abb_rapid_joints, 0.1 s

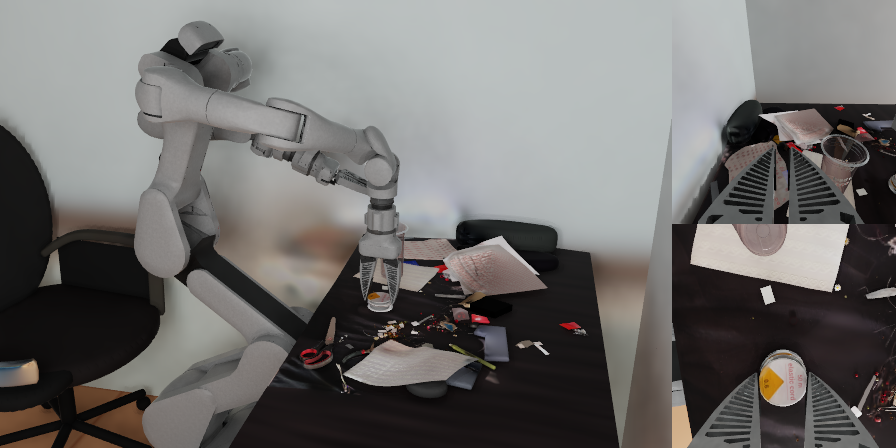R joints 15 -10 -108 -82 44 -65 40, 475 7 33, 0 -1 -100, 100 0 0, 61. L joints 141 -4 -11 -163 -9 26 1, 353 309 208, 91 12 -40, 13 -99 0, 17. Camera 967 -1665 860, -32 88 -34, 94 34 0
T_ROB_R: MoveAbsJ [15.1,-10.4,-108.0,-82.2,44.3,-64.8,40.1], vmax, fine, tool0;
T_ROB_R: g_MoveTo 60.7;
T_ROB_L: MoveAbsJ [140.7,-4.0,-10.6,-163.4,-9.0,26.1,0.9], vmax, fine, tool0;
T_ROB_L: g_MoveTo 16.7;

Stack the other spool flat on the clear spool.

T_ROB_R: MoveAbsJ [15.0,-10.3,-107.9,-81.9,44.5,-64.4,40.1], vmax, fine, tool0;
T_ROB_R: g_MoveTo 57.4;
T_ROB_L: g_MoveTo 18.3;
